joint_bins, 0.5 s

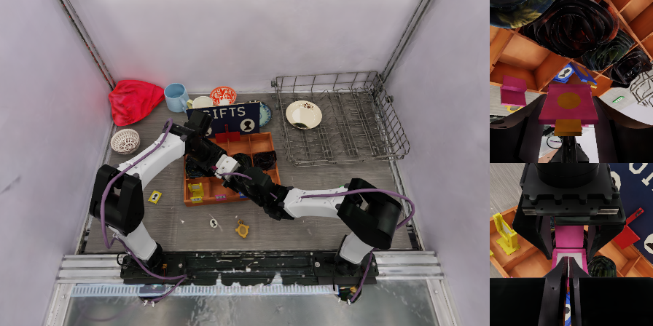R joints 59 93 45 34 14 -17, 274 70 162, 68 70 -24, 73 -60 33, 0. L joints -26 98 74 -48 10 -76, 305 92 124, 19 -27 -94, 74 -59 33, 47. Camera -167 -5 978, 50 1 -87, -1 -100 -2

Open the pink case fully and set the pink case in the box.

125 152 148 132 125 127 0 128 128 128 128 128 128 2
